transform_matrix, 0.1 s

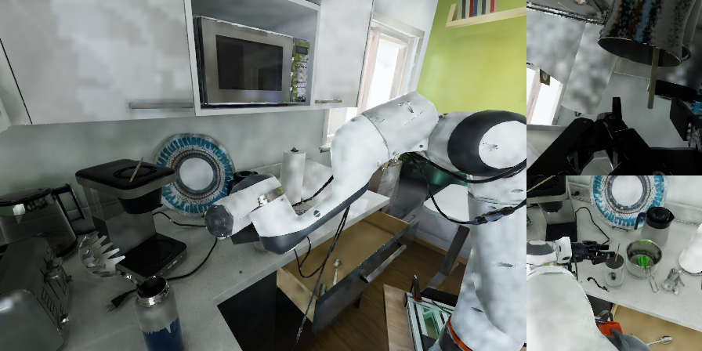R 629 -77 210, 20 -92 -33, 92 29 -27, 50. Camera 321 528 565, 41 -84 -36, -90 -44 1
matrix: -0.345 0.918 0.196 0.629 0.250 0.292 -0.923 -0.077 -0.905 -0.270 -0.330 0.210; gripper: 0.050

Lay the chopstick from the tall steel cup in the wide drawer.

matrix: -0.320 0.925 0.205 0.640 0.236 0.288 -0.928 -0.074 -0.918 -0.248 -0.311 0.207
